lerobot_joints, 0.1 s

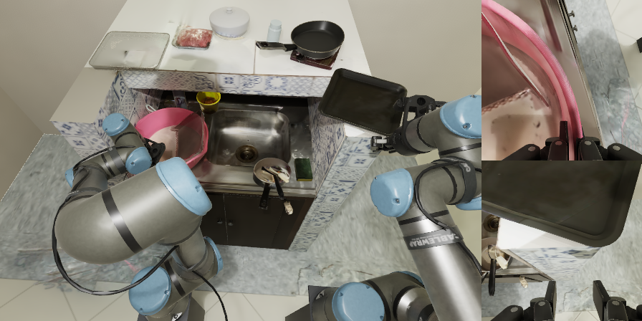R joints -73 -55 -111 -78 82 16, 378 -344 417, 47 -2 -88, -2 -100 2, 40. L joints -52 -91 -125 -52 79 144, 457 403 112, 13 -14 -98, -95 27 -16, 9. Camera -106 32 1018, 57 3 -82, 7 -100 1
{"right_j1.pos": -72.8, "right_j2.pos": -55.2, "right_j3.pos": -111.4, "right_j4.pos": -78.2, "right_j5.pos": 82.0, "right_j6.pos": 15.7, "right_grip.pos": 46, "left_j1.pos": -52.0, "left_j2.pos": -91.3, "left_j3.pos": -124.6, "left_j4.pos": -51.8, "left_j5.pos": 78.9, "left_j6.pos": 144.0, "left_grip.pos": 10}

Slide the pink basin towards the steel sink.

{"right_j1.pos": -72.1, "right_j2.pos": -54.9, "right_j3.pos": -111.6, "right_j4.pos": -78.4, "right_j5.pos": 81.7, "right_j6.pos": 16.3, "right_grip.pos": 46, "left_j1.pos": -52.3, "left_j2.pos": -90.6, "left_j3.pos": -125.1, "left_j4.pos": -51.6, "left_j5.pos": 79.0, "left_j6.pos": 142.4, "left_grip.pos": 0}
